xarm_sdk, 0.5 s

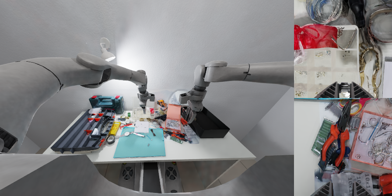R 189 -269 155, 0 0 -100, 100 -4 0, 26. L 375 46 70, 15 -5 -99, -99 -2 -14, 15. Base. Camera -238 24 585, 86 0 -50, 0 -100 0
right.set_servo_cartesian([188.9, -269.5, 155.3, -179.9, 0.0, 87.9])
right.set_gripper_position(186)
left.set_servo_cartesian([374.6, 45.6, 70.0, -171.7, -2.9, -89.1])
left.set_gripper_position(106)
base.move(0.0, 0.0, 0.0)

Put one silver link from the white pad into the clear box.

right.set_servo_cartesian([189.1, -269.5, 155.3, -179.9, 0.0, 87.9])
right.set_gripper_position(187)
left.set_servo_cartesian([377.9, 42.6, 55.4, -172.1, -3.2, -87.8])
left.set_gripper_position(77)
